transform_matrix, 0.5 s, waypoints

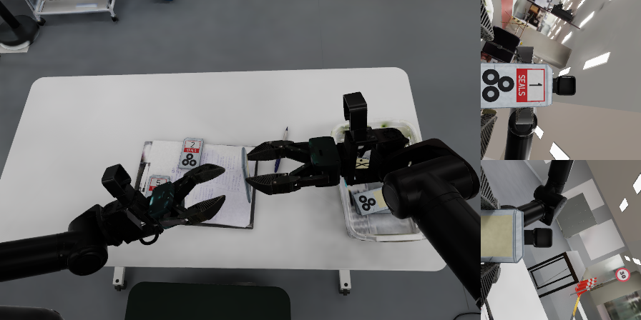R 374 -179 278, -9 99 -6, 91 5 -42, 57. L 362 -139 239, 25 -92 30, -89 -10 45, 76. Camera 133 -214 858, 41 8 -91, 3 -100 -7
right matrix: 0.415 0.906 -0.085 0.374 0.087 0.054 0.995 -0.179 0.906 -0.420 -0.056 0.278; gripper: 0.057
left matrix: 0.381 -0.889 0.252 0.362 0.380 -0.098 -0.920 -0.139 0.843 0.447 0.300 0.239; gripper: 0.076

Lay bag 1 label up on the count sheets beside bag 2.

right matrix: 0.412 0.907 -0.086 0.374 0.087 0.055 0.995 -0.179 0.907 -0.418 -0.057 0.279; gripper: 0.042
left matrix: 0.360 -0.907 0.218 0.357 0.413 -0.055 -0.909 -0.145 0.837 0.418 0.354 0.244
